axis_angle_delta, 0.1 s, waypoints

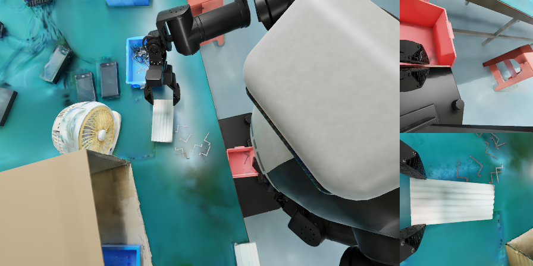R 307 -278 37, 15 48 -87, 97 -25 3, 73. L -14 4 -85, 17 -73 -66, -92 13 -38, 3. Camera 237 34 872, -5 -20 -98, -97 23 0

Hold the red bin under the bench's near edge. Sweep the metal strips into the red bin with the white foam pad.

right position: 1.6 0.6 -1.1; rotation: 0.03 -0.01 1.00 1.5; gripper: 5.0
left position: 1.9 -5.7 0.4; rotation: -0.36 -0.41 0.84 0.9; gripper: 0.0
